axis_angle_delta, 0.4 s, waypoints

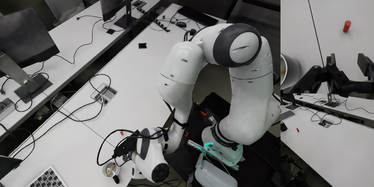R 297 393 115, 57 0 -82, -1 -100 -1, 43. Camera 138 455 929, 39 -35 -85, -67 -74 0

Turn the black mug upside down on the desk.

position: -4.9 2.8 -1.0; rotation: 0.16 -0.92 0.37 21.4; gripper: 4.5
